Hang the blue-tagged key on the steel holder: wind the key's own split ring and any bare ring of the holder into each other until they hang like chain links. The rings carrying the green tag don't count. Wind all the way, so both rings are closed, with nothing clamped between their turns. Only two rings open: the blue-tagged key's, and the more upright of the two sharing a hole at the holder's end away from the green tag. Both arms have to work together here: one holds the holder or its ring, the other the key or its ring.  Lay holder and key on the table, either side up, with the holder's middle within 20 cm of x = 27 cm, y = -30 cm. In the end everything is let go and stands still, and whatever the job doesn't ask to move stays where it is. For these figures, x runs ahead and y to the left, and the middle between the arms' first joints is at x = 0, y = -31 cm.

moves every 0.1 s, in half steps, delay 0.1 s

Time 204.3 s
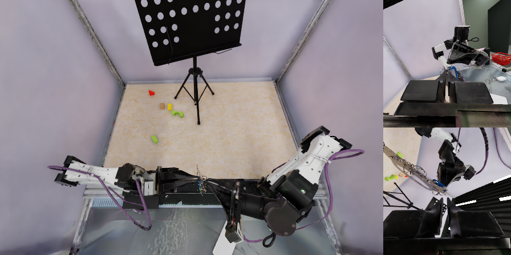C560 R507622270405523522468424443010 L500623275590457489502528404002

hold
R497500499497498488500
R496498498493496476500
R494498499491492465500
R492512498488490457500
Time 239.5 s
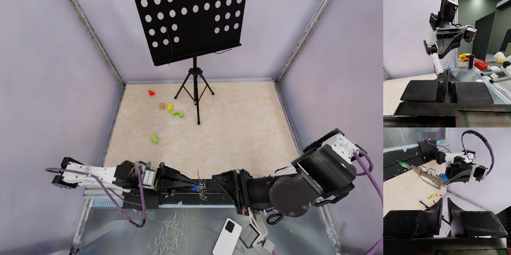C560 R512614271417556495444417501013 L500621270589459481482507402002

R482470449460442513500 L488472479494534495499
R482472445460442515500 L489470481494532492499
R480478443461440514500 L486466480496530491499
R479484444464440515500 L485464481495530489499
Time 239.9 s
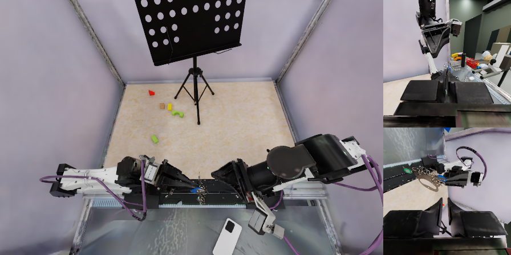C560 R511613272418552475445417509013 L500621268587461469468505405002

R479480444464442518500 L486462483495528489499
R482476445466442521500 L485462486497526488499
R484472445465442524500 L485464486497526488499
R487470449468446524500 L484464487497524488499
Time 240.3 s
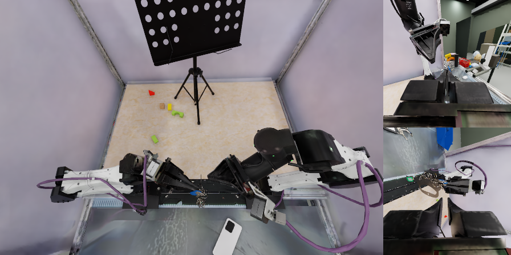C560 R509614270423544454444418515013 L500620266581461457454503411002

R489470452469446526500 L485464489497524488499
R490472454471450525500 L485466489497522488499
R491472458472452526500 L484466491497520488499
R491474462474454525500 L485468493498518489499
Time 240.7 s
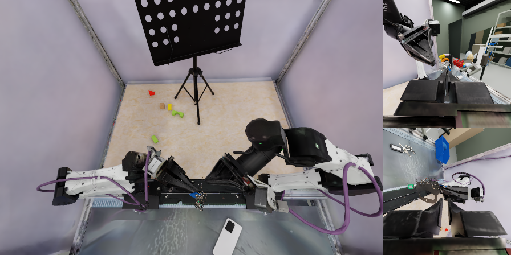C560 R507613268427534440447417518013 L500619265576460449445502416002

R493474466475458524500 L487470495498516489499
R496474469477460523500 L487470495498514489499
R495476472479462522500 L488472496498512489499
R497480475484468519500 L490476500496506491499
